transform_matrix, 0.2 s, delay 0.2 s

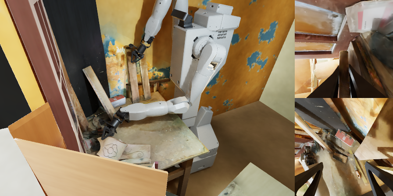R 402 -224 412, 59 -1 -80, -55 -74 -40, 90. L 759 261 128, 75 57 -33, -16 -32 -93, 18. Camera 763 1096 981, -28 -78 -56, -94 34 0
right matrix: 0.591 -0.546 0.594 0.402 -0.676 -0.737 -0.005 -0.224 0.441 -0.398 -0.804 0.412; gripper: 0.090
left matrix: 0.637 -0.165 0.753 0.759 -0.756 -0.323 0.570 0.261 0.149 -0.932 -0.330 0.128; gripper: 0.018

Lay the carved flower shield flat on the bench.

left matrix: 0.583 -0.163 0.796 0.742 -0.804 -0.257 0.537 0.249 0.117 -0.953 -0.281 0.139; gripper: 0.000
